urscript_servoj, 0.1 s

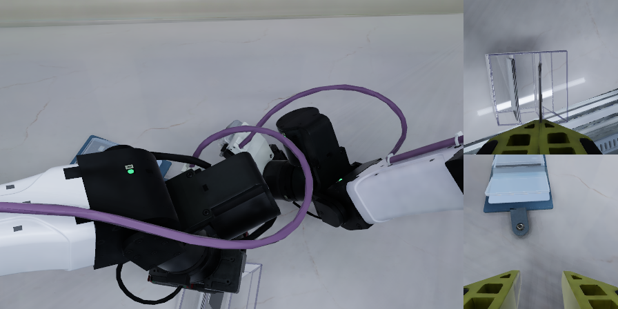R joints 35 101 40 25 -22 -15, 317 -8 58, 40 74 -54, 88 -48 1, 32. L joints -69 86 72 -59 -6 -55, 128 8 150, 19 -23 -96, -25 -95 18, 2. Camera -98 -5 710, 58 -2 -82, -3 -100 0
servoj([0.6052, 1.7558, 0.6988, 0.4405, -0.3802, -0.2534]) # right
rq_move(170) # right
servoj([-1.2120, 1.4994, 1.2539, -1.0299, -0.0985, -0.9608]) # left
rq_move(251) # left

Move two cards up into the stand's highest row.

servoj([-1.2888, 1.6390, 1.3982, -1.1564, -0.2290, -1.0377]) # left
rq_move(255) # left
